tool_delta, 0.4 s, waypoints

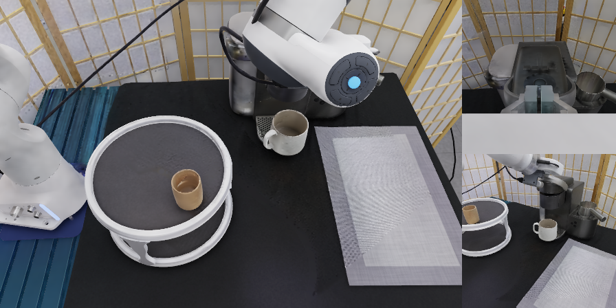R 140 422 580, -3 46 89, 100 2 3, 4. Camera 785, 0 81 58, 100 0 0

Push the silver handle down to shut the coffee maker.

R447502503499526499499
